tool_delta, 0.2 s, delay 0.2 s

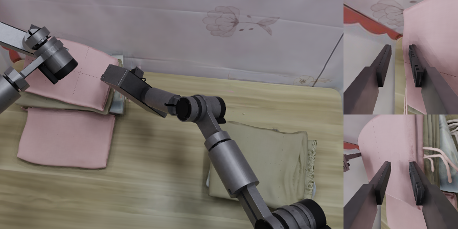R -163 826 502, -63 56 55, 61 78 -10, 22. L -393 820 599, -42 77 47, 85 52 -9, 21. Camera 964, 0 90 44, 100 0 0

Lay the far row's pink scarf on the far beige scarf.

R494488464496504498499 L483495468494494498501
